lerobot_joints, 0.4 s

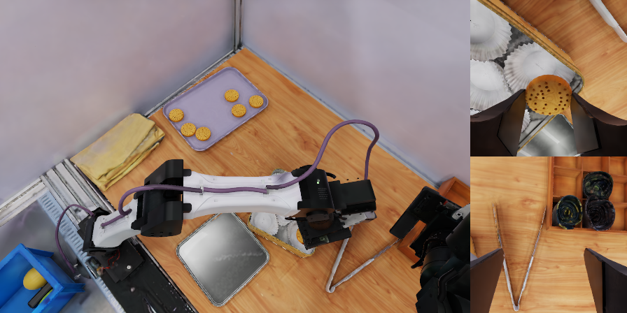R joints 20 100 99 -37 21 1, 468 -196 274, 82 -7 -57, 5 -98 19, 86. L joints -41 134 123 -59 7 -10, 365 -45 85, 17 -31 -93, -55 -82 18, 48. Camera 156 2 764, 31 30 -90, 71 -71 0
{"right_j1.pos": 20.0, "right_j2.pos": 99.7, "right_j3.pos": 99.5, "right_j4.pos": -36.7, "right_j5.pos": 20.6, "right_j6.pos": 1.2, "right_grip.pos": 100, "left_j1.pos": -41.1, "left_j2.pos": 134.1, "left_j3.pos": 122.7, "left_j4.pos": -58.7, "left_j5.pos": 7.1, "left_j6.pos": -9.8, "left_grip.pos": 56}

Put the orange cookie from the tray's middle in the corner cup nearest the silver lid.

{"right_j1.pos": 20.0, "right_j2.pos": 99.7, "right_j3.pos": 99.5, "right_j4.pos": -36.7, "right_j5.pos": 20.6, "right_j6.pos": 1.2, "right_grip.pos": 100, "left_j1.pos": -41.2, "left_j2.pos": 135.1, "left_j3.pos": 114.8, "left_j4.pos": -50.8, "left_j5.pos": 6.5, "left_j6.pos": -10.2, "left_grip.pos": 43}
